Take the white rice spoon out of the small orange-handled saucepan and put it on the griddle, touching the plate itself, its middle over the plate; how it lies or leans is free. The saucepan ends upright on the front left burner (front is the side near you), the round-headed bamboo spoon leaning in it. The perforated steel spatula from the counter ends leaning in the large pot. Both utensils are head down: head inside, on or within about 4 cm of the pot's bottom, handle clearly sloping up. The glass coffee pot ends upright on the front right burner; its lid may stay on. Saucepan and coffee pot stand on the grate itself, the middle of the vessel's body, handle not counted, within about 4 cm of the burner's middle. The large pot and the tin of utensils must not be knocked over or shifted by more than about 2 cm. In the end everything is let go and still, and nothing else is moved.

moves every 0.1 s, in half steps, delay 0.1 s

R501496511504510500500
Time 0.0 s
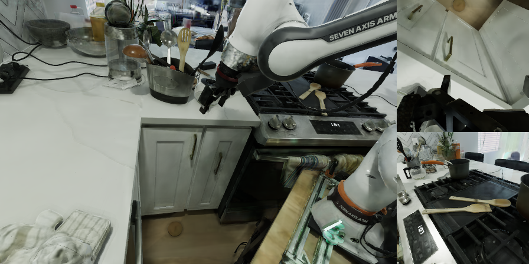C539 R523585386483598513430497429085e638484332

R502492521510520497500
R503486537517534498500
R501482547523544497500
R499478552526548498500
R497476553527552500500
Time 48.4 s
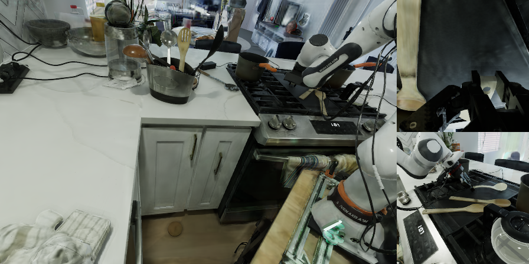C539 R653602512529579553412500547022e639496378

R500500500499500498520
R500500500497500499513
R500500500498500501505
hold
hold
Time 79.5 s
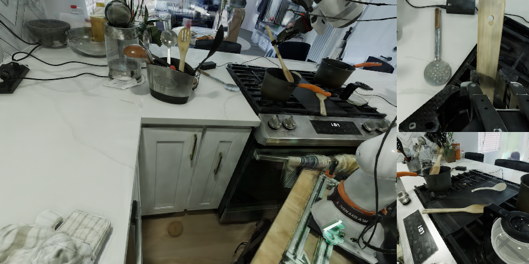C539 R597550494453575546572503569023e639485347

R500562504
R499550507505502502490
R497538508507502501490
R499530507507502501490
R499524507506502499490
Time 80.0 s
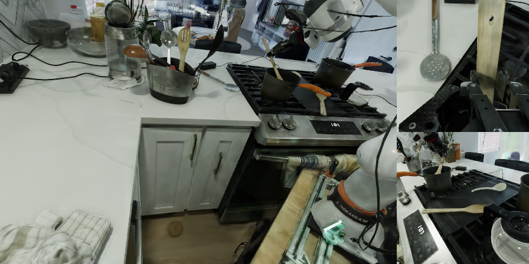C539 R597562494453575547573504568023e639485349

R498516505
R499512507
R499512507
R499514507
R499518507
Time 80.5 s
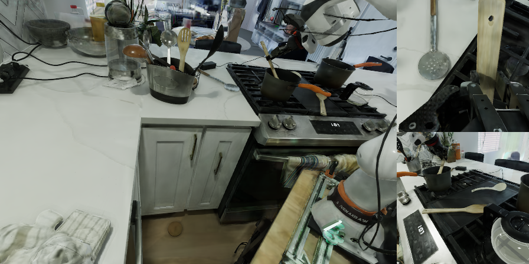C539 R597565494453575547573504568023e638485351

R499512507
R499506507
R499500507
R499498507
R499498507
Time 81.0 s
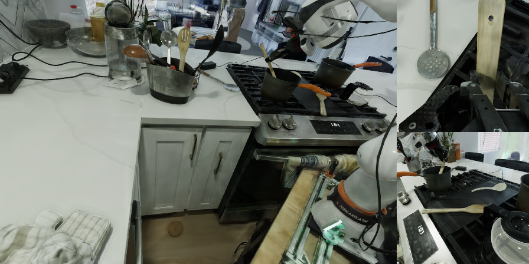C539 R597568494453575547574503568023e638485351

R498498505
hold
hold
hold
hold
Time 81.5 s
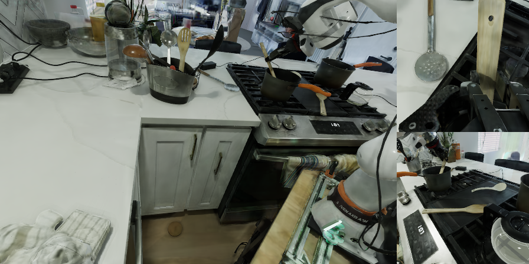C539 R597567494453574549574502567023e638485352

hold
R502500499500500500517
R502500499500500500517
R502500499500500500517
R502500499498500501510
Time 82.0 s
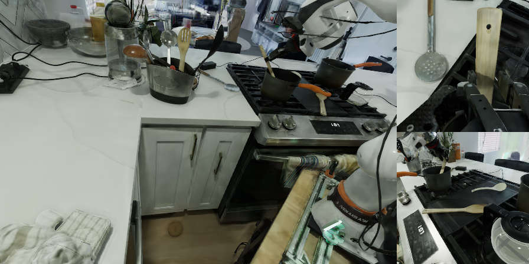C539 R597567494453574549574502567038e638485352

hold
hold
hold
hold
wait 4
R502490495
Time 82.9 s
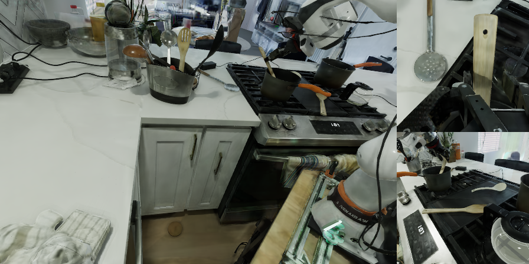C539 R597567495454574549574502567040e638485351

R505478488
R515454477
R523428466
R495432453496498496500
R463446445492498493500
R432474445489498487500
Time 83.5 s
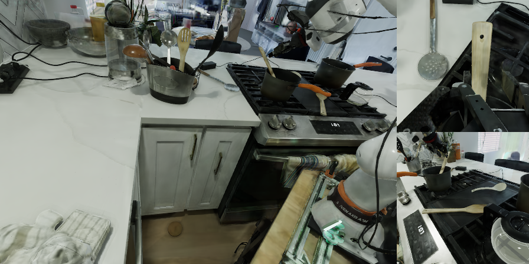C539 R598560492453574548573502568040e639485347

R414496449487498487500
R409514461487498487500
R411522473487498487500
R414530489487500487500
R413536505487500487500
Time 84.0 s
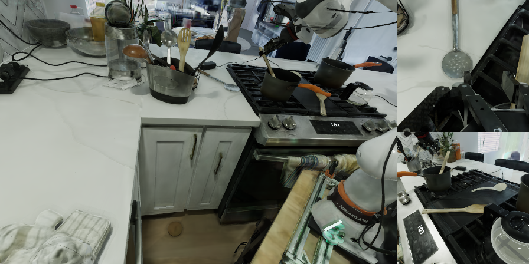C539 R582560484458580542571501570040e637484345

R413542523487500487500
R414546534485498487500
R417550544486498489500
R419552552486500489500
R422554559486500489505
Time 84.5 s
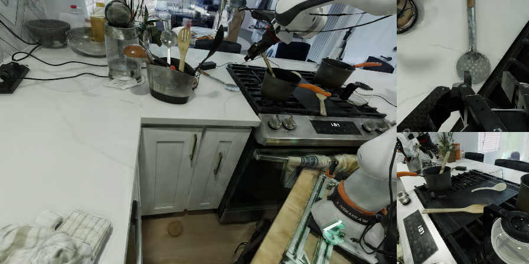C539 R568568485463587534570502571040e633487355

R421554562486500489505
R424554567488498490500
R427556568488498490500
R430558571488498490500
R431558572488498490500
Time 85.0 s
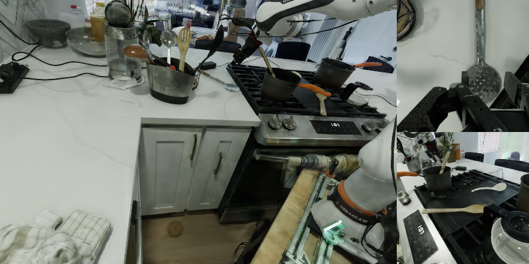C539 R557579493468591526569504573045e627494371

R432558574488500490500
R435558575488500490500e430594593
R450542561491500491500e437576567
R453538557494500492500
R453532548495500494500
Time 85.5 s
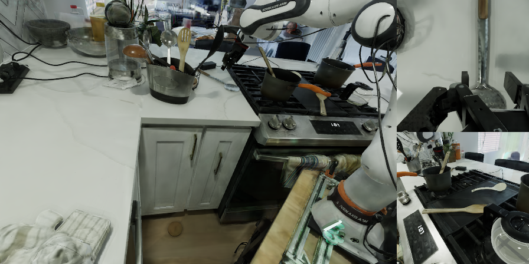C539 R548591503473595517567506574045e619506386

R455530545493500495500
R463524538496500496500
R471524530
R476524523e463540516
R481522516e463532507
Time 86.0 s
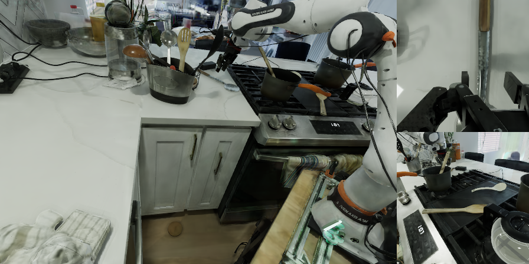C539 R544596508474596514567507574045e614514392

R483518511
R481516507
R484516508
R487516509
R487514509502496499500
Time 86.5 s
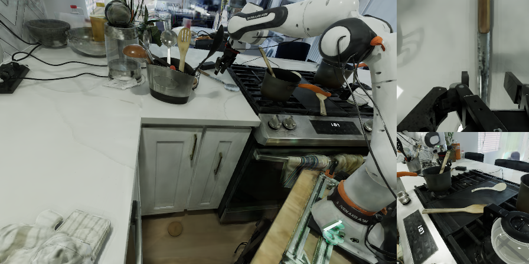C539 R543601509475596514568507573045e611517393

R487508509e476518501
R486502507e478516500
R486500507
R485498505
R487498504
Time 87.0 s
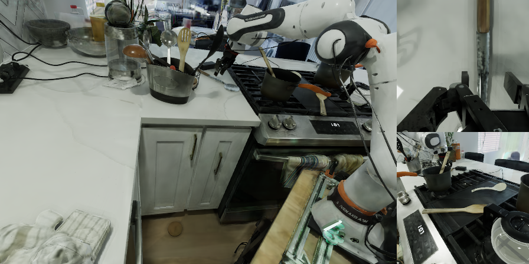C539 R542602510475596514568507573045e609518393

R489498505
R493500504
hold
hold
hold
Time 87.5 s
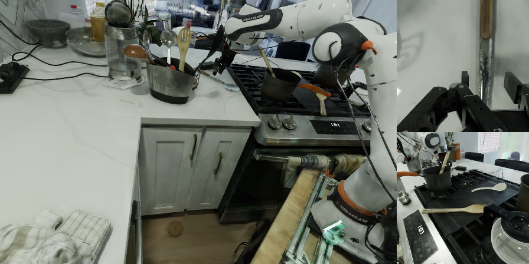C539 R541602510476596514567506574045e608520393

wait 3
R506502495503500496500
R510506493506500495500
R516508492509498491500
R516514492508498494500
R514516493508498494500
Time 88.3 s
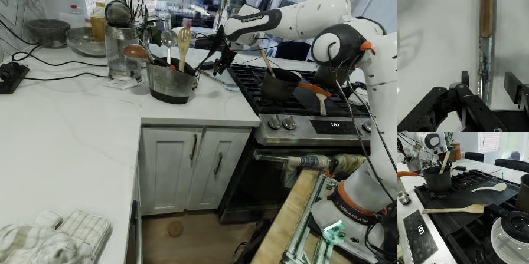C539 R541603510477596515567505574045e607520393

R515512495507500496500e490484480
R513512496507500496500e488486481
R507512496506500499500
R504512496506500499500
R505516497
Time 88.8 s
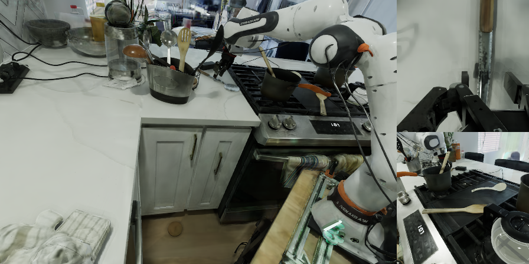C539 R542605509479597515566502575045e605520392

R504518500
R504516500
R503518501
R503520501505502502500
R503518501505502502500e487498488
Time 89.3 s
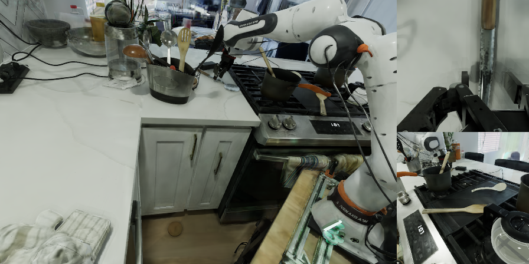C539 R543608509480597515566502575045e604520391

R503520501e486498489
R502522504505500502500
R502520504505500502500
R504520504505502502500
R504522504505502502500
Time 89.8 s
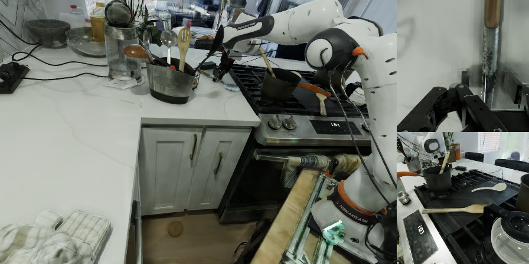C539 R542611509479597515566502575045e603521391

R500500500500500500500
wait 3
R500500500
R501498502
R501498502500500500460
R501500502500500500460
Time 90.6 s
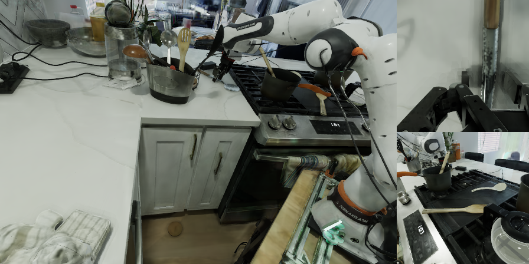C539 R542610509479597515566502575042e603521391

R503500501500500500460
R503500501500500500467
R503502501500500500476
R502502499500500500484
R502502499500500500484
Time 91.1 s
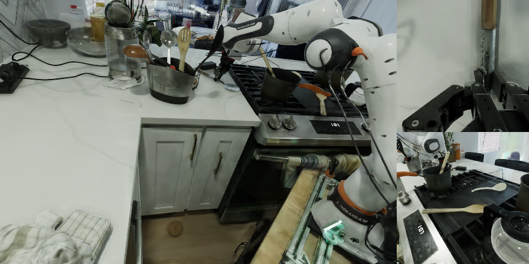C539 R542610509479597515566502575016e603521391

R502502499500500500484
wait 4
R502498499
R502492499
R502484499
R502474499
R502474499
R502474499e496492491
R501478497e496492491
R499480498
R496480496
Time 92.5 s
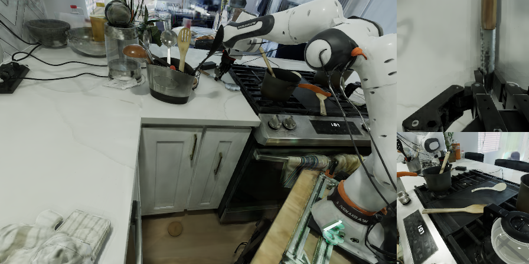C539 R543609510479597515566502575016e603521391

R493482495
R496484496
R497488495
R501492497
R501496497
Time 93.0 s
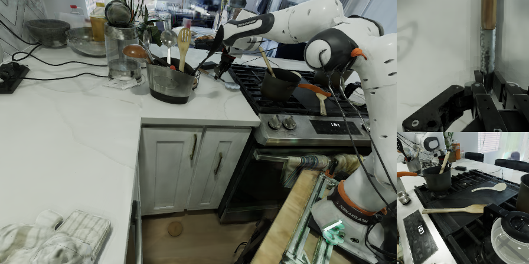C539 R542607509479597516566502575016e602521390

hold
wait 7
R497466499
R495428498
R519404524504504500490
R544392552508508498490
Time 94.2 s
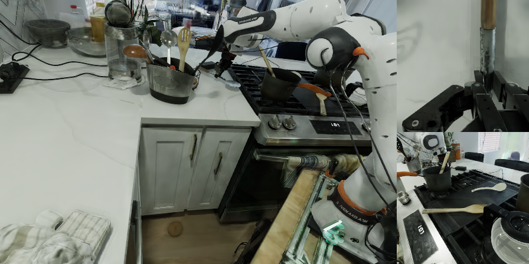C539 R542603509478596515566503575016e603519390

R564410569510512497490
R571434574510512497490
R569454575509512496490
R567462572509512496490
R565464572511510495490
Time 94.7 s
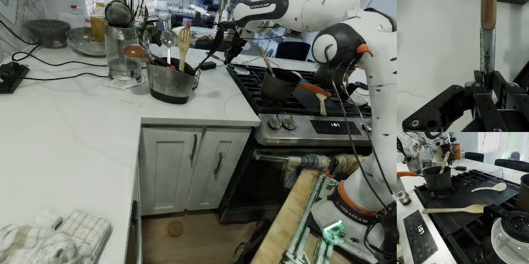C539 R554586519479595522570500571016e608517391

R565464572513510494490
R568466573513510494490
R572466572513510494490e506528526
R573468571513510494490e507528528
R572468564512510496490
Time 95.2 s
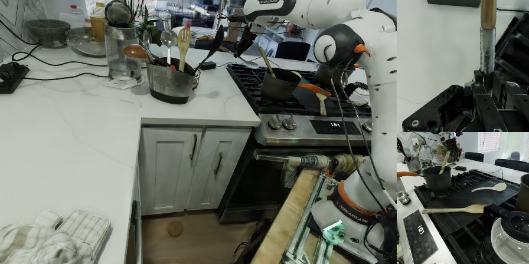C539 R567579529481594528574495567016e611517393

R568468560512510496490
R569468557513510498490
R572466554513510498490
R575464552513510500490
R576462549513510500490
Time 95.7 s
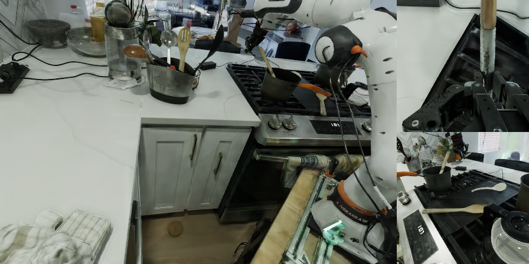C539 R584572537485593535579490560015e615517395

R577458546514510502490
R578456544516510501490
R579456541516512501490
R579456537516512501490
R581458531517512503490
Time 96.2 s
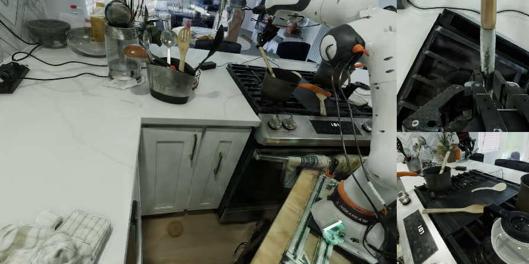C539 R600564543489590542583486553015e619515396

R581460529515512504490
R583462523515512504490
R585460522514512502490
R582460521514510502490
R581460520514510502490
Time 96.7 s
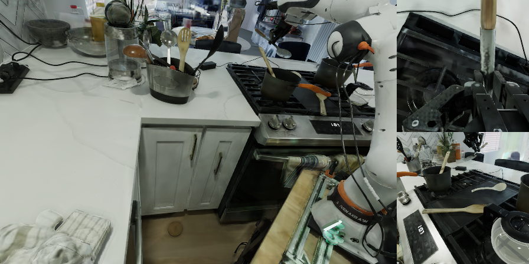C539 R617557547492587548588483545015e623513395

R581460520517510503490
R581460520517512503490
R581460518516512501490
R582458517516512501490
R581458518516512501490
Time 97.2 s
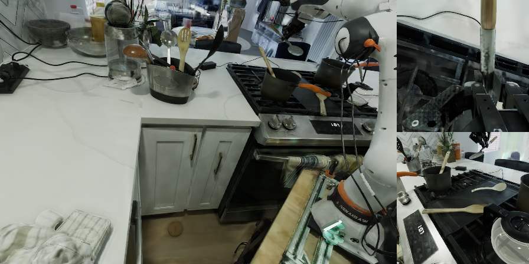C539 R632551549495584554591481538015e627510394

R583458519517512503490
R583458519517512503490
R583458519517512503490
R583458519517512503490
R583458519519512502490
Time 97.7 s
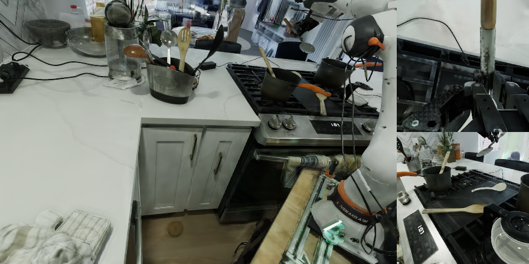C539 R649543550498579561594480528015e632509393

R583458519518512500490
R583458519518512500490
R583458519519512502490
R582458521519512502490
R585460522519514502490
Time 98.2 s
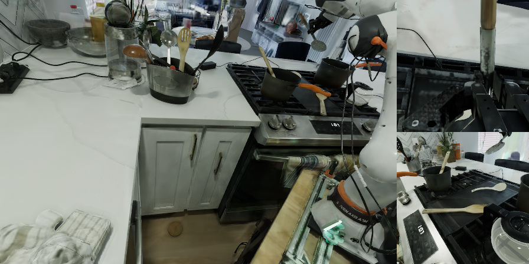C539 R667537552502574567596480518015e636508394

R588460523519514502490
R587460526521514501490
R589466529521514501490
R591472530521514501490
R590478533518514500490
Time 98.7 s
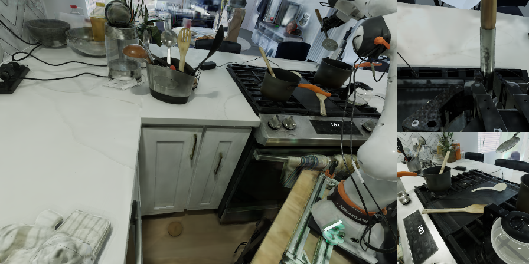C539 R684531552507568573598482508015e641508394

R594490536518514500490
R593500538517512503490
R593506538517512503490
R592516537517512503490
R591522535515512504490
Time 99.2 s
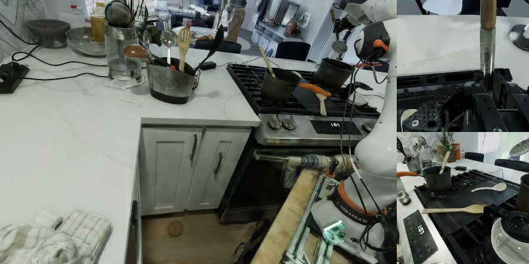C539 R702531552510564576599486498015e647511397

R587528535514512502490
R584536534513512503490
R581542533513512503490
R581546531513510503490
R569558530513508503490
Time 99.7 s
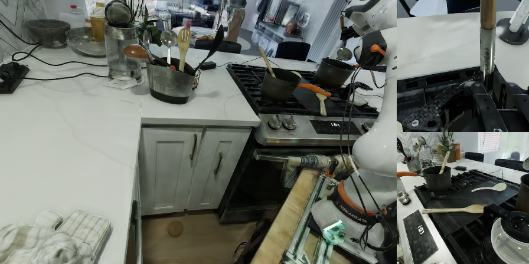C539 R718539553514562578599491490015e653517400

R557570529512506501490
R546578529511506499490
R531560527508506498490
R521566523508504498490
R510572520508502498490
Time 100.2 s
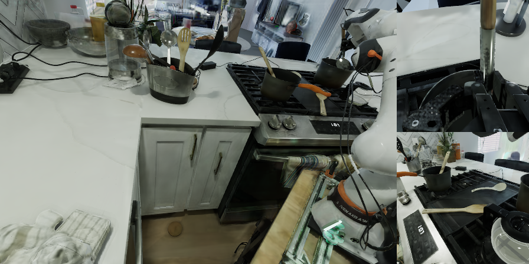C539 R727553554515560578599494486015e657523404

R508580516508502498490
R508572512505502497490
R510566511504502496490
R509554509505502497490
R509546509505502497490
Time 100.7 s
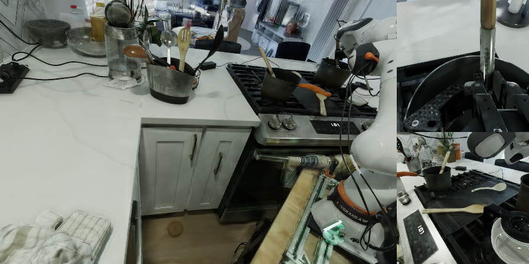C539 R728566556515560579599494486015e658526406

R509540509505502497490
R509534509505502497490
R509528509505502497490
R508518507505502497490
R510516506505504497490
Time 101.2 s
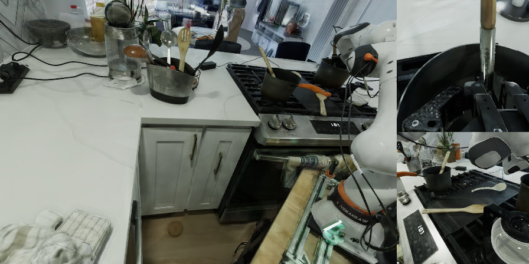C539 R727573556514559579599494486015e658528407

R510516506505504497490
R510520506505504497490
R509522509
R511518508
R511512508
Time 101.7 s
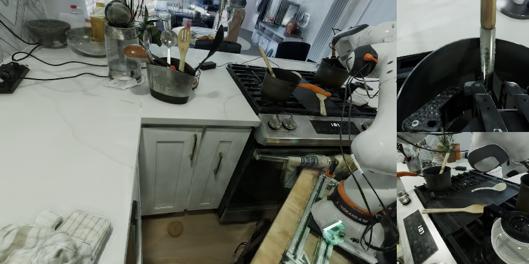C539 R727576556515559579599494486015e658528407

R511506508
R511502508
R511502508
R508502507
R505502506
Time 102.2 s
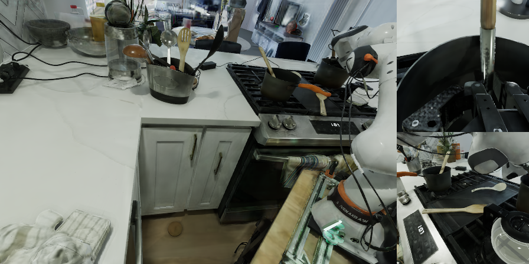C539 R728577556516558580599494485015e658529407

R504500507
R501496506
R501496506
R500496504
hold
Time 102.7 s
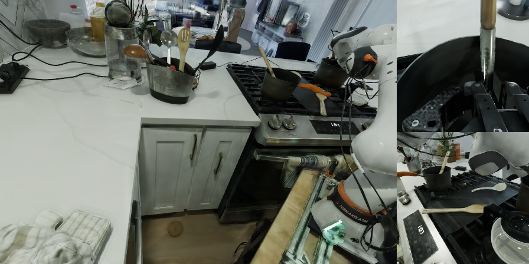C539 R729577556517557580599493484015e659530407

hold
hold
hold
hold
R499500498498500501525
R499500498498500501525
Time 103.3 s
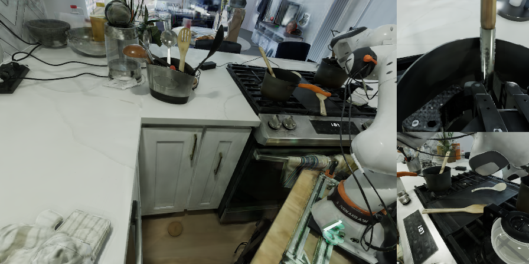C539 R729577557517557580599493484015e659530408

R499500498498500501524
R501502497498500501516
R501504497498500501508
R501504497
R499504498
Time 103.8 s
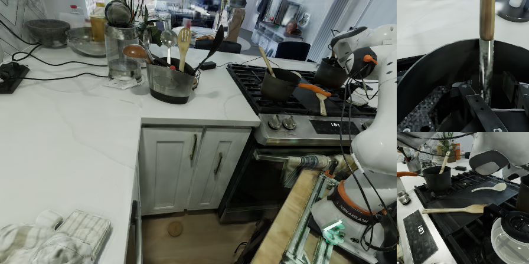C539 R729576557517557581599493484040e659530408

R499504498
R499504498
R499504498
R499504498
hold
R495480480
R490458462
R487436446500500500505
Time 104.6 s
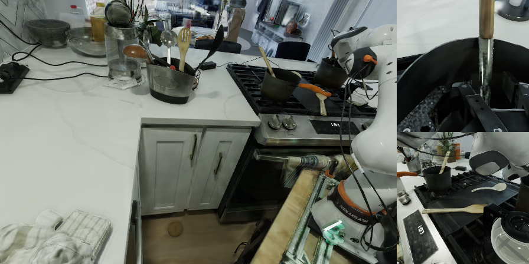C539 R729576556517557580599493484040e658528407

R480420434498500501505
R475414428498498501523
R472414427497496499520
R470420426496496500537
R470424428495496498528
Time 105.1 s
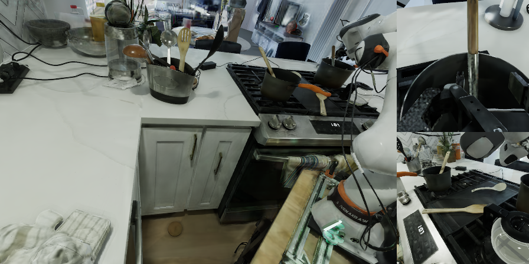C539 R729561550518555581598494483060e656519401

R472452440494496501520
R475476454494496501512
R479498468
R484508477
R487508482
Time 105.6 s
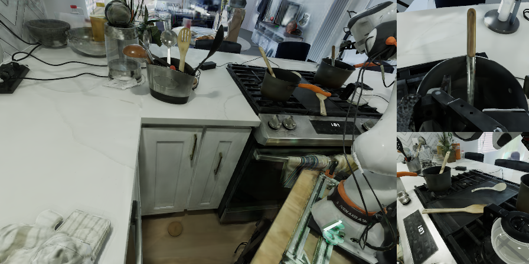C539 R727552544517556581599493484084e654511395

R486504485
R488498486
R492494488
R496494493
R500496496
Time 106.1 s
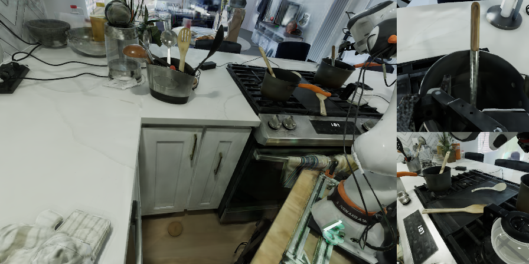C539 R725553542516558580599493485084e653509394

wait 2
R502502504
R503500505
R503500505
R503500505
R503500505
R503500505
R503500505
R503500505
R503500505
R503500505
R503500505
R503500505
R503498505
R502498504
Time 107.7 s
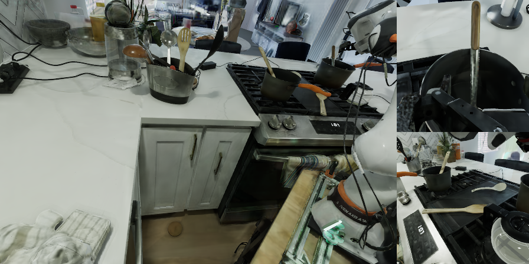C539 R725553541516558580599493485084e653508393

R504498503
hold
hold
hold
hold
